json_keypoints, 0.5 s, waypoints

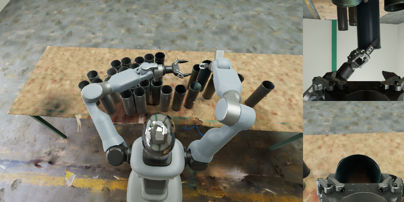R 627 -338 385, 70 -3 -72, -5 -100 -1, 87. L 543 -200 459, 19 -98 -2, 98 19 5, 103. Camera -198 14 1224, 53 3 -85, 4 -100 -1
{"right": {"points": [543.8, -334.3, 470.5, 630.2, -284.4, 384.9, 624.7, -391.7, 384.2]}, "left": {"points": [519.7, -82.7, 461.3, 602.7, -188.9, 461.8, 482.4, -212.0, 455.4]}}

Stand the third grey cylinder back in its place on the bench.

{"right": {"points": [545.2, -316.1, 388.2, 634.2, -303.3, 302.0, 618.1, -368.1, 301.6]}, "left": {"points": [519.7, -82.7, 461.2, 602.8, -188.9, 461.8, 482.3, -212.1, 455.4]}}
